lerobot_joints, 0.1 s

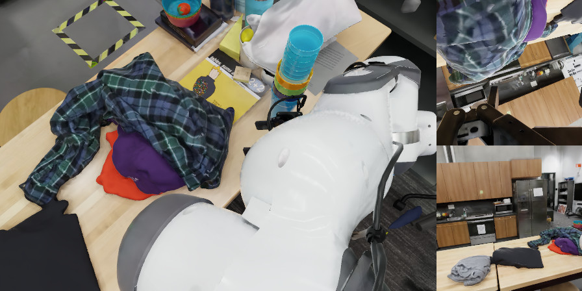R joints -22 24 -62 -125 73 81 -124, 397 293 240, -45 78 -44, -88 -30 36, 88. Camera 123 149 909, 30 26 -92, 65 -76 0
{"j1.pos": -22.1, "j2.pos": 24.2, "j3.pos": -61.7, "j4.pos": -125.4, "j5.pos": 72.7, "j6.pos": 80.9, "j7.pos": -124.0, "grip.pos": 100}

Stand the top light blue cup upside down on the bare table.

{"j1.pos": -35.8, "j2.pos": 32.0, "j3.pos": -56.2, "j4.pos": -118.6, "j5.pos": 78.3, "j6.pos": 69.2, "j7.pos": -129.7, "grip.pos": 100}
